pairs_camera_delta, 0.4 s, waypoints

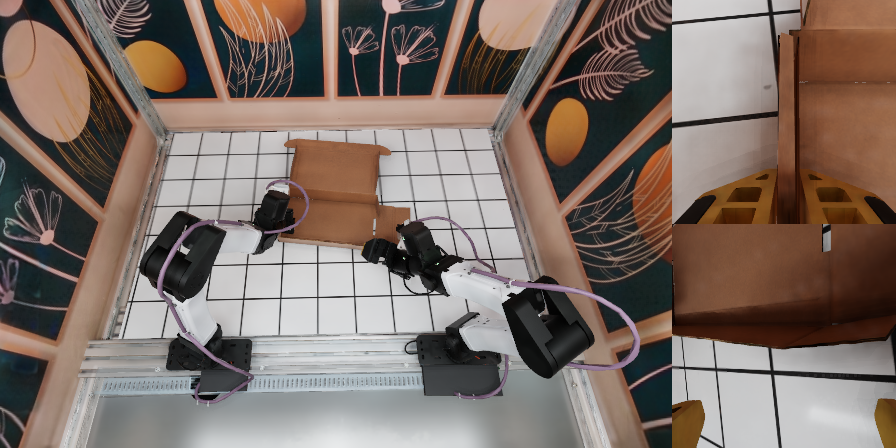R 113 89 991, -55 -3 83, 76 38 52, 85. L -158 -33 1081, 6 -29 95, 99 9 -4, 8. Camera 965, 0 -49 -87

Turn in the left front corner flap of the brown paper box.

R: position x=-48 y=+6 z=+16 rotation rx=+0.1 ry=+0.6 rz=+0.5 grip=-65 | L: position x=+1 y=-2 z=-1 rotation rx=+0.4 ry=+0.4 rz=-0.2 grip=-6
